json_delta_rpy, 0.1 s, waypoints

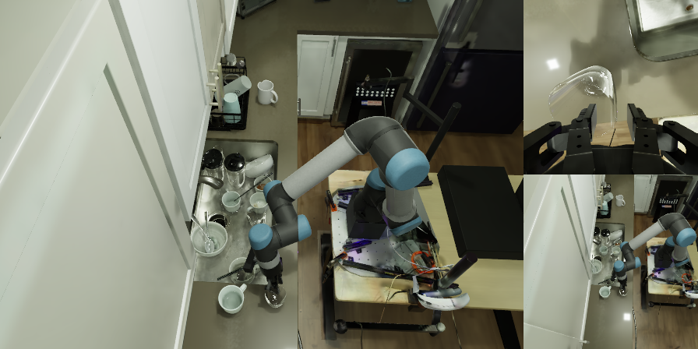R 391 386 86, -23 21 -95, -25 -96 -15, 32. Camera 425 849 1425, 3 -58 -82, -100 -5 0

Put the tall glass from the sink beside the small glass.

{"arm": {"position": {"x": 8.2, "y": -10.9, "z": 35.6}, "rotation": {"roll": 0.0, "pitch": -0.1, "yaw": 0.1}}}
